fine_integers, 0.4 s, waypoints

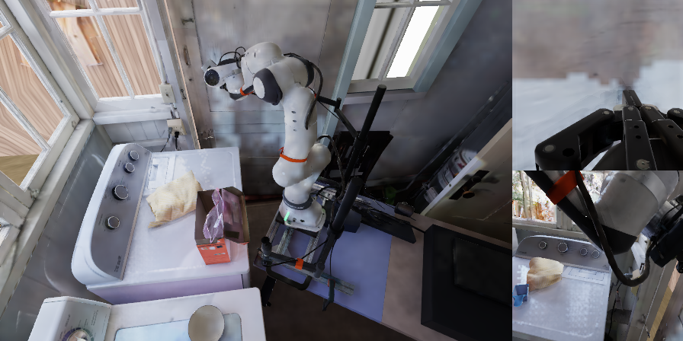R 619 -446 315, 35 -81 -46, -17 43 -89, 0. Camera -124 664 1041, 29 -58 -76, -90 -44 0
61858,-44568,31456,-4881,24683,-14890,40

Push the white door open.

64814,-54856,30892,-4047,25327,-15211,0
